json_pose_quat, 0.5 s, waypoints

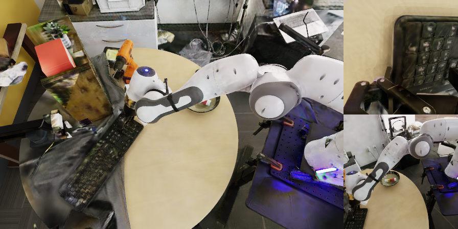R 810 194 23, 23 37 -90, -1 93 38, 87. Camera 431 450 915, 21 -41 -89, -89 -45 0
{"arm": {"position": [0.810, 0.194, 0.023], "rotation": [0.115, 0.018, 0.975, 0.191], "gripper": 0.087}}

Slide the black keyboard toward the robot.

{"arm": {"position": [0.790, 0.196, 0.030], "rotation": [0.087, -0.010, 0.977, 0.196], "gripper": 0.088}}
